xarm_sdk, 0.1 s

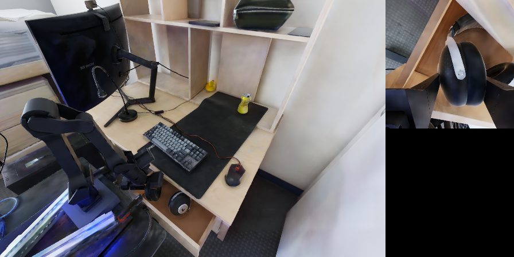R 189 -101 -54, 24 -20 -95, 47 -83 29, 49. Camera -6 -467 618, 63 42 -65, 56 -83 0
arm.set_servo_cartesian([188.7, -101.1, -54.5, 162.9, -6.2, 31.7])
arm.set_gripper_position(485)

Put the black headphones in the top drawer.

arm.set_servo_cartesian([189.2, -100.5, -58.7, 162.4, -8.3, 27.7])
arm.set_gripper_position(74)
